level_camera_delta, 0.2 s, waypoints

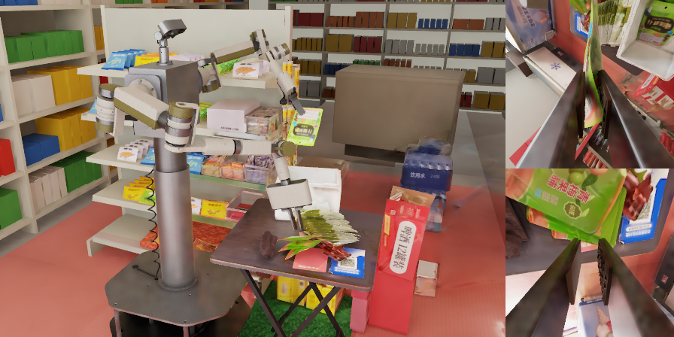R 162 768 1503, 27 96 -10, 90 -29 -33, 15. L 201 445 1899, 43 69 -58, 8 61 79, 10. Camera 909, 0 34 94, 100 0 0

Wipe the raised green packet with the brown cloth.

R504499500500499499499 L500500500500500500495
